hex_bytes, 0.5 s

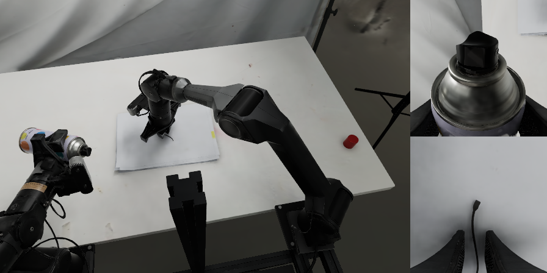R -131 698 466, -6 100 3, 56 1 83, 17. L -317 522 312, -2 31 95, 2 95 -31, 60. Camera 717, 0 84 54, 100 0 0

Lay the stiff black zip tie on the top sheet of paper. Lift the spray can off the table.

80C7FD8098027FC7E8F2A8028018027FD8097FED1E
